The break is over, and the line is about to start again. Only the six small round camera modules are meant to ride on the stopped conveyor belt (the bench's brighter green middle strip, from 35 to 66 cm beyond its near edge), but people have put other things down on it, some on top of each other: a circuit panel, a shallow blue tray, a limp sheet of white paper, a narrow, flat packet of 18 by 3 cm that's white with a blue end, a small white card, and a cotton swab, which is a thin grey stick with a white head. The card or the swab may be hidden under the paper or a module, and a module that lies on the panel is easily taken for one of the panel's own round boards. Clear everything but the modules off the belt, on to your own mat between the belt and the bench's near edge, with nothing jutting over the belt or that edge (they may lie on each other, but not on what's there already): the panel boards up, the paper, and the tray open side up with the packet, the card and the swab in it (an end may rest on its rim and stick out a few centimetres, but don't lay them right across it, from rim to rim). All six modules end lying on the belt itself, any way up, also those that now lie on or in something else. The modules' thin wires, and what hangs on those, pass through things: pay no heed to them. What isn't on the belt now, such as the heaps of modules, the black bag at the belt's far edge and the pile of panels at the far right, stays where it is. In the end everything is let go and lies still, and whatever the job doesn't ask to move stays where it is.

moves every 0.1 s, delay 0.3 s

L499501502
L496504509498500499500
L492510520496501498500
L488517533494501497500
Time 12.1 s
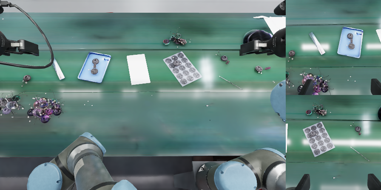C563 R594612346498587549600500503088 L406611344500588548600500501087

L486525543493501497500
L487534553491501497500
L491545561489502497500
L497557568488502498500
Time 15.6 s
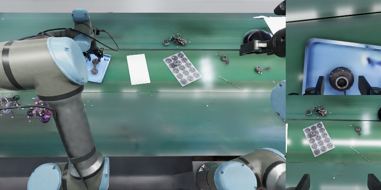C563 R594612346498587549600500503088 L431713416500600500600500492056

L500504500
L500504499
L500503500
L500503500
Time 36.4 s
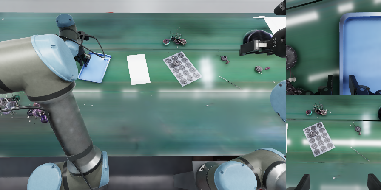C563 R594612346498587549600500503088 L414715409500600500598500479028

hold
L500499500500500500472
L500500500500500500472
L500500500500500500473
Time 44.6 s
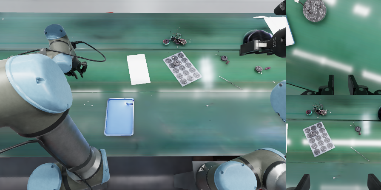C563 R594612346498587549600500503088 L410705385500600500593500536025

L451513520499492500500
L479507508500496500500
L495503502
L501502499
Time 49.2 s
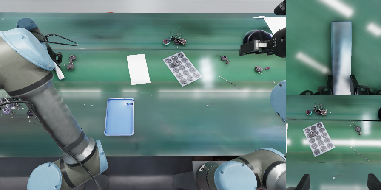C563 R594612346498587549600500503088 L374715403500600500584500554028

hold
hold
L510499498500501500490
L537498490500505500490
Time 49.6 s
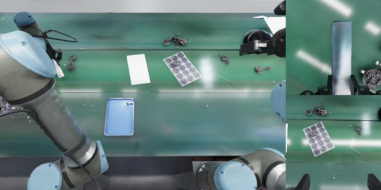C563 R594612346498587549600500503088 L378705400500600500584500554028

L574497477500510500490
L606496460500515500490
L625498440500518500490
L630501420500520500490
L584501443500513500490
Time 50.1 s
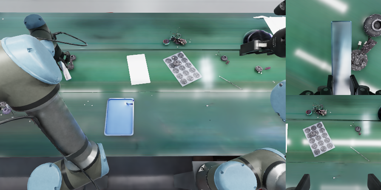C563 R594612346498587549600500503088 L395705394500600500588500547028

L576504434500514500490
L574507420501516500490
L590512388501520500490
L566512399501517500490
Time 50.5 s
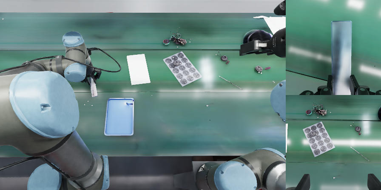C563 R594612346498587549600500503088 L435706371500600499596500528028

L544511418500513500490
L524507448500509500490
L510503477500504500490
L502501495
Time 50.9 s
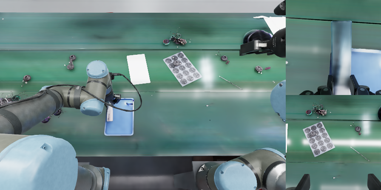C563 R594612346498587549600500503088 L462710336500600500600500506028

hold
hold
hold
L500501500
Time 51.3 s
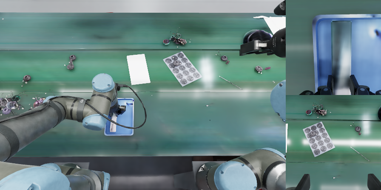C563 R594612346498587549600500503088 L466711327500600500600500501028

hold
L500502500
L499503500
L499503500
L499503500
L500503500
L500503500
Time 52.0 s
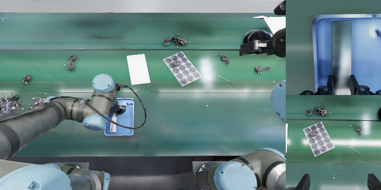C563 R594612346498587549600500503088 L466712327500600500600500501028

L500503500
L500503500
L500503500
L500503500
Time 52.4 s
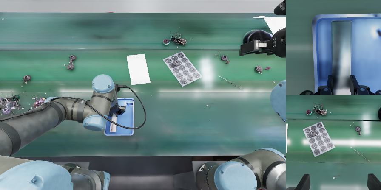C563 R594612346498587549600500503088 L466713327500600500600500501028

L500503500
L500504500
L500503500
L500503500
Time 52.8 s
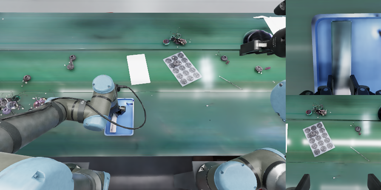C563 R594612346498587549600500503088 L466714327500600500600500501028

hold
hold
hold
hold
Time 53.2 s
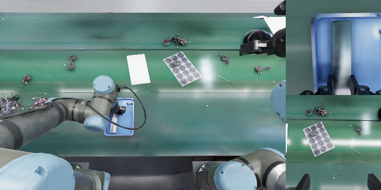C563 R594612346498587549600500503088 L466715327500600500600500501028

L500500500500500500514
L500500500500500500509
L500500500500500500509
hold
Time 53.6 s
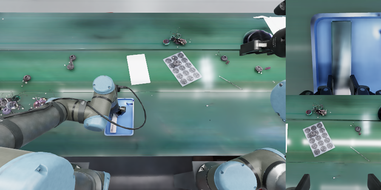C563 R594612346498587549600500503088 L466715327500600500600500501028

L500493500
L500486500
L503475508
L506469517
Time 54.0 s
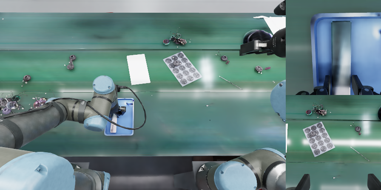C563 R594612346498587549600500503088 L466715327500600500600500501037

L506477515
L503490507
hold
hold
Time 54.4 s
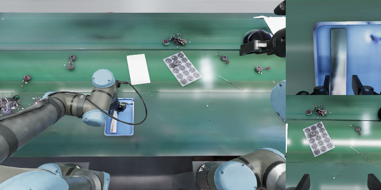C563 R594612346498587549600500503088 L467707330500600499600500501037

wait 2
L501499502500501500500
L503499506500505500500
L507498514500511500500
L510498522500517500500
L514497529501521500500
L517498533501525500500
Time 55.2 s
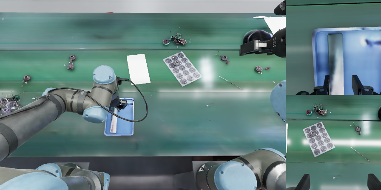C563 R594612346498587549600500503088 L468705332500600500600500497037

L520499537500529500500
L523500540500532500500
L526502542500533500500
L528504542500534500500
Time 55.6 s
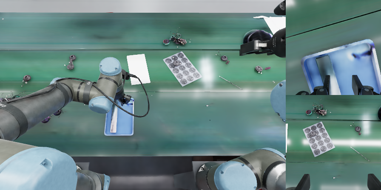C563 R594612346498587549600500503088 L473705343500600500595500470037

L529507542500534500500
L529509540500535500500
L529510537500533500500
L528511534500531500500
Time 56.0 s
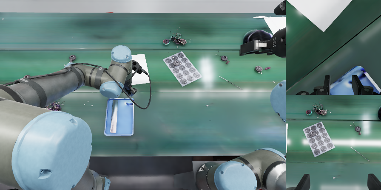C563 R594612346498587549600500503088 L482706358500600500575500434037

L526511530500528500500
L523511526500525500500
L520509521500520500500
L515508515500515501500
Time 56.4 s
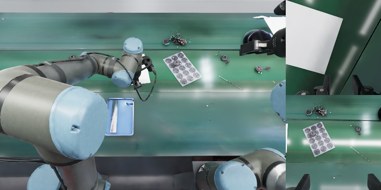C563 R594612346498587549600500503088 L493709371500600500542500409037

L509505509500509501500
L504502504500504500500
hold
hold
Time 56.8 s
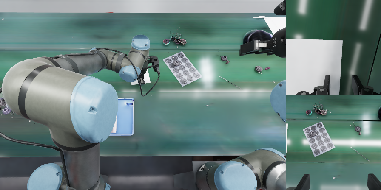C563 R594612346498587549600500503088 L499713378500600500519500402037

hold
hold
L500501501500500500493
L500502501500501500493
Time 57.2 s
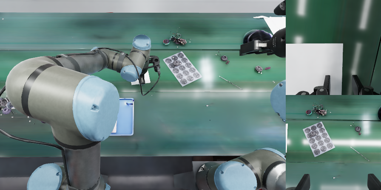C563 R594612346498587549600500503088 L500713378500600500517499401037

L500503501500501500493
L500503501
L500503500
L501503500
L501504500
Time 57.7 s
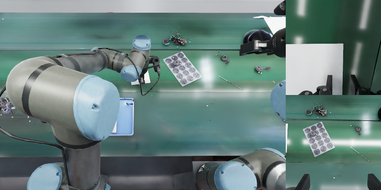C563 R594612346498587549600500503088 L500713379500600500516500401030

L501504500
L500503500
L500502500
L500503500
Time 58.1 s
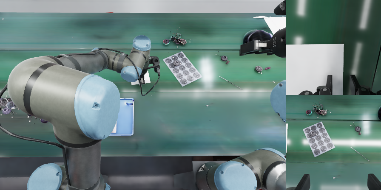C563 R594612346498587549600500503088 L500714379500600500516500401030

L500504499
L500504500
L500504499
L500503500
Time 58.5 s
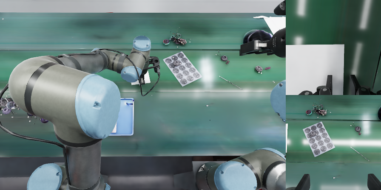C563 R594612346498587549600500503088 L500715379500600500516500401030

L500502500
L500502499
L500502500
L500503499
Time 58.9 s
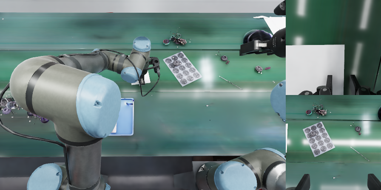C563 R594612346498587549600500503088 L500716379500600500516500401030

L500503500
hold
L500502500
L500500500
hold
L500499499
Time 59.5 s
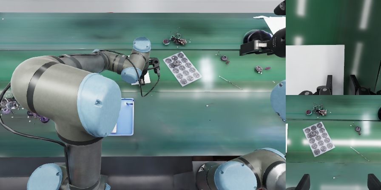C563 R594612346498587549600500503088 L500717379500600500516500401030

L500498499
L500497499
L500498499
L500498500
hold
L500498500500500500470
L500498500500500500470
L500499500500500500470
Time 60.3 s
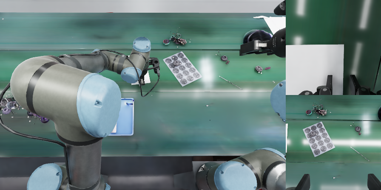C563 R594612346498587549600500503088 L500716378500600499516499401030

L500500501500500500486
L500500501500500500491
L500500501500500500491
L500500500500500500491
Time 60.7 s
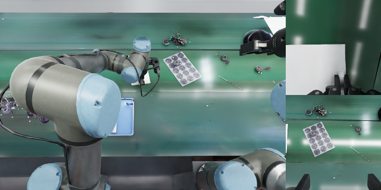C563 R594612346498587549600500503088 L500716378500600499516499401009

hold
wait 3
L504485490
L509470481
L508473482
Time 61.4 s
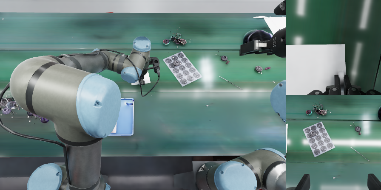C563 R594612346498587549600500503088 L500716379500600499516499401009

L504489492
hold
hold
hold
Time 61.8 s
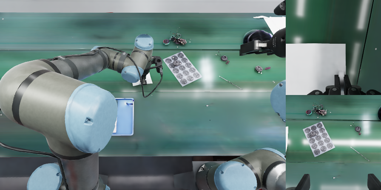C563 R594612346498587549600500503088 L502708374500600499516499401009

hold
L508501490
L529503465
L555505429
L571506395
L571507372
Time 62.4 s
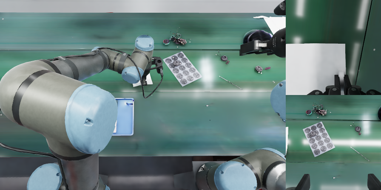C563 R594612346498587549600500503088 L504709372500600499516499401009

L560507363
L543506369
L526505391
L512503429
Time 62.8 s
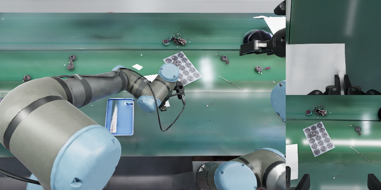C563 R594612346498587549600500503088 L528712334500600499516499401009

L504501468
L501500492
hold
hold
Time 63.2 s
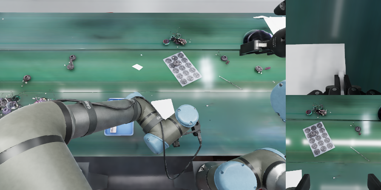C563 R594612346498587549600500503088 L537714298500600499516499401009

hold
hold
L500499500501500500514
L500499500501500500511
L500499500500500500511
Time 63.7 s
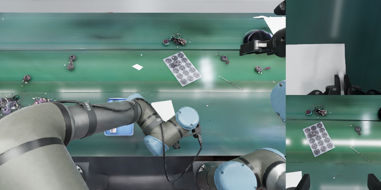C563 R594612346498587549600500503088 L538714297500600499516499401009

hold
L500495501
L500490501
L498484505
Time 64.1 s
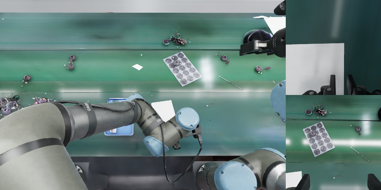C563 R594612346498587549600500503088 L538714297500600500516500401020

L497482510
L498487509
L499494504
hold
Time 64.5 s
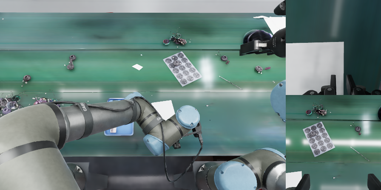C563 R594612346498587549600500503088 L537710298500600499516499401020

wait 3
L500500502
L501500507499501500500
L502501516498503500500
L503502525496505499500
L503502533495507499500
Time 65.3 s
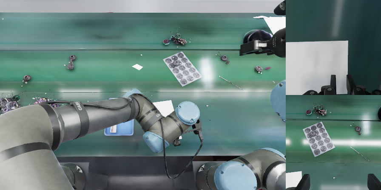C563 R594612346498587549600500503088 L537707300500600500516500401020

L503502541494509498500
L502503549494510497500
L500504555493511495500
L496504560492512494500
